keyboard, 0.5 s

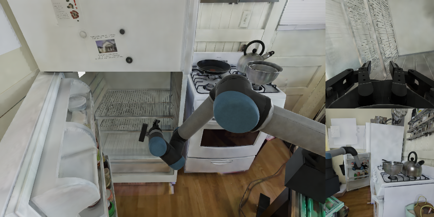R -52 663 714, -10 42 90, 27 -86 43, 39. Camera 553, 0 59 80, 100 0 0

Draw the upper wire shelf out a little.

> a12 f45 w94 k2 e4 l8
